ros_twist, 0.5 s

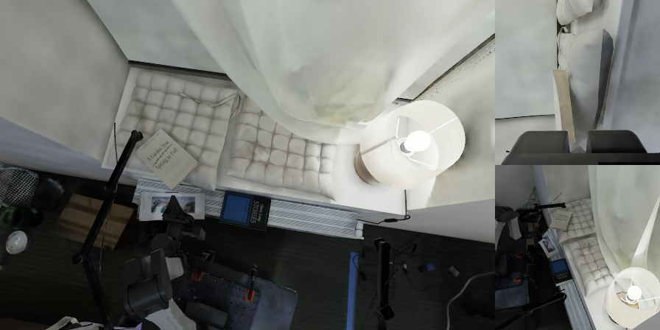R 379 254 73, 96 16 -21, -20 -9 -98, 0. Camera 364 -45 1046, 22 8 -97, 33 -95 0

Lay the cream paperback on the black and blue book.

twist: {linear: {x: 0.003, y: 0.001, z: -0.001}, angular: {x: 0.01, y: -0.01, z: 0.00}}
gripper: {position: 0.000}
